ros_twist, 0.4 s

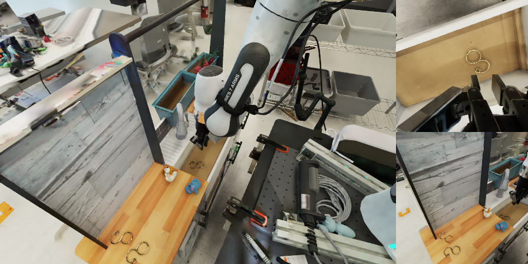R 559 -58 173, 4 1 -100, 20 98 2, 23. Camera 313 379 807, 35 -57 -74, -85 -53 0

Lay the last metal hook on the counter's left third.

twist: {linear: {x: 0.003, y: -0.017, z: -0.122}, angular: {x: -0.02, y: 0.04, z: 0.10}}
gripper: {position: 0.023}
